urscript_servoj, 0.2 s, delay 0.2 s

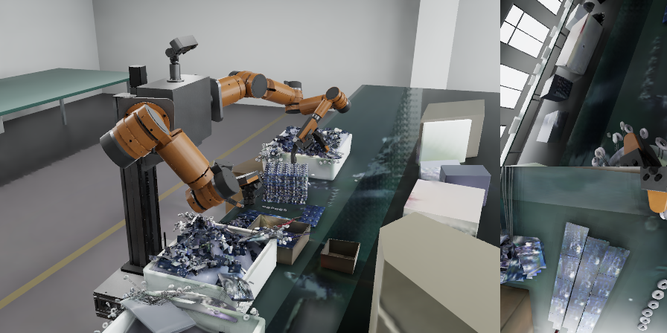R joints -51 101 15 -70 -44 10 55, 170 129 13, 17 -2 -99, -60 -79 -9, 30, tips -96 -78 145, -90 -107 147, -66 -123 145, -37 -90 42, -19 -109 35. L joints -94 -26 -110 86 -109 -125 -29, 428 511 160, 77 0 -64, -31 -88 -37, 151, tips -95 46 167, -183 208 115, -160 232 110, -37 90 43, -18 109 35. Camera 855 -1678 901, -32 88 -34, 94 34 0
servoj([-0.8979, 1.7567, 0.2693, -1.2134, -0.7733, 0.1779, 0.9636]) # right
rq_move(204) # right
set_thumb([-0.096, -0.078, 0.145]) # right
set_index([-0.090, -0.107, 0.147]) # right
set_middle([-0.066, -0.123, 0.145]) # right
set_ring([-0.037, -0.090, 0.042]) # right
set_little([-0.019, -0.109, 0.035]) # right
servoj([-1.6354, -0.4577, -1.9212, 1.4966, -1.8940, -2.1813, -0.5047]) # left
rq_move(0) # left
set_thumb([-0.095, 0.046, 0.167]) # left
set_index([-0.183, 0.208, 0.115]) # left
set_middle([-0.160, 0.232, 0.110]) # left
set_ring([-0.037, 0.090, 0.043]) # left
set_little([-0.018, 0.109, 0.035]) # left

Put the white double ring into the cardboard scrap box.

servoj([-0.9060, 1.7582, 0.2777, -1.2068, -0.7828, 0.1690, 0.9646]) # right
rq_move(206) # right
set_index([-0.091, -0.106, 0.144]) # right
set_ring([-0.038, -0.091, 0.042]) # right
set_thumb([-0.094, 0.046, 0.167]) # left
set_index([-0.183, 0.207, 0.115]) # left
set_middle([-0.159, 0.231, 0.111]) # left
set_little([-0.019, 0.109, 0.035]) # left
